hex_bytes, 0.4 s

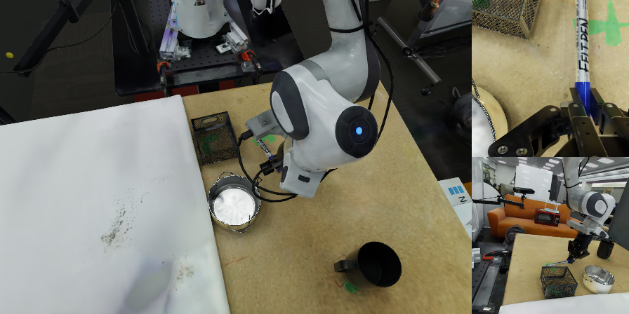R 99 662 339, -19 92 34, 87 0 49, 16. Camera 701, 0 88 47, 100 0 0

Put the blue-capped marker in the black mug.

7C87FE6C67DD74B874FF4
